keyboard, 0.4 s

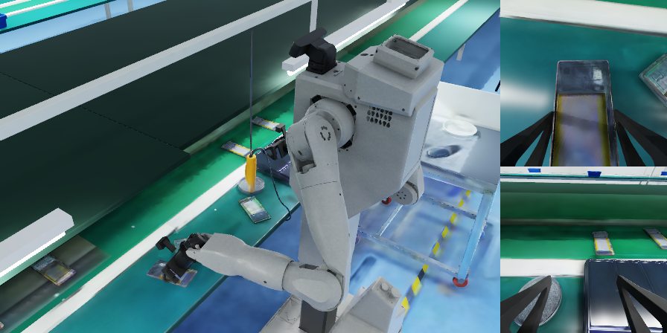R 94 1153 1842, -74 38 56, 60 0 80, 89. L -271 1251 1182, -50 83 25, 46 1 89, 80. Camera 1316, 0 56 83, 100 0 0

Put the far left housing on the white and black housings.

R> x1 L> d17 r5 w45 k1 q5 l2 x42
